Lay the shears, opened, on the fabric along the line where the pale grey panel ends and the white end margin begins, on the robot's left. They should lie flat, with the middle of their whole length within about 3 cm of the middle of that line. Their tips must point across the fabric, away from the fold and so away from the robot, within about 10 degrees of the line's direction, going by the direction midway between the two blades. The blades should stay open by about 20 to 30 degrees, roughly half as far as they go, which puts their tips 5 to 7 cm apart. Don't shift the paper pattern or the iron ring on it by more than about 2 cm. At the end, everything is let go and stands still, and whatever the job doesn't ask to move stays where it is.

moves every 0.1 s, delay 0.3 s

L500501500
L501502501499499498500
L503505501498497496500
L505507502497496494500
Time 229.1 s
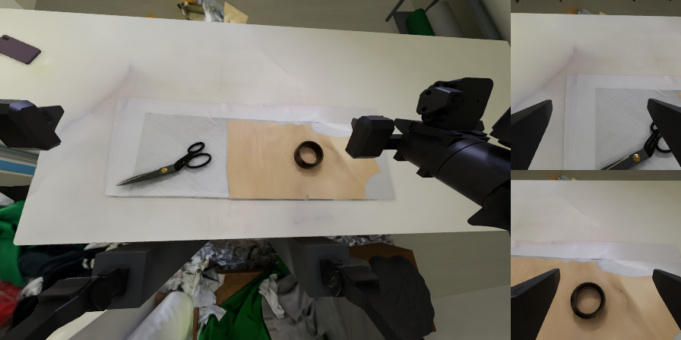C576 R563569294496565576600501504086 L411569290498566575600500504086

L506511502495495492500
L507512502495493490500
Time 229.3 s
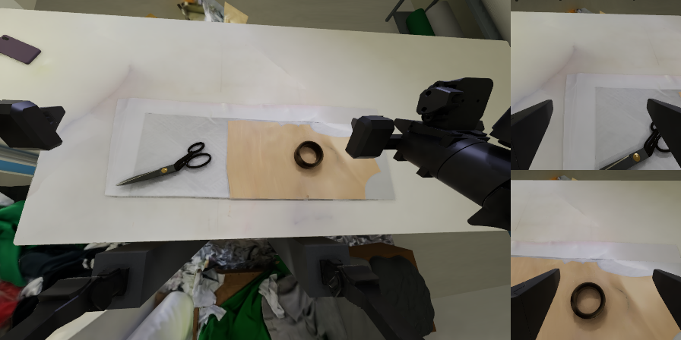C576 R563569294496565576600501504086 L411569290498567574600498504086

L508514503494492488500
L509516503493490487500
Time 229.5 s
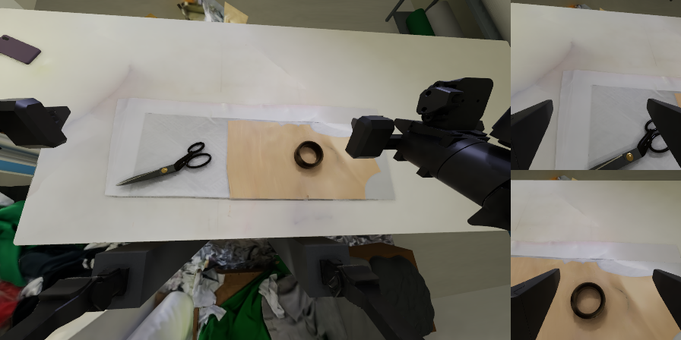C576 R563569294496565576600501504086 L412571291499569572600494507086

L510518502491489487500
L511519502491488486500
